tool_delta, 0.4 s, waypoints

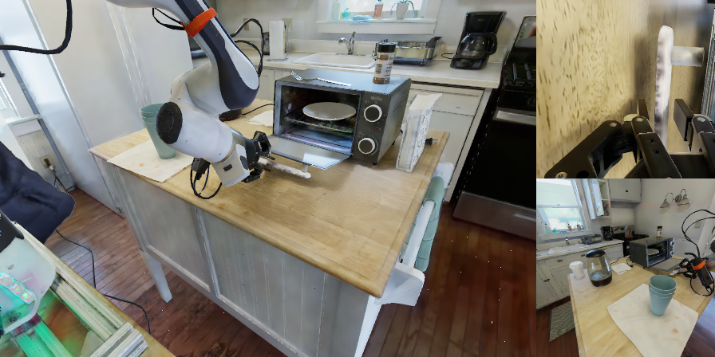R -16 371 670, 49 61 63, 38 -80 47, 30. Camera 404, -2 53 85, 100 4 0

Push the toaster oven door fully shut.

R500526487500500499499
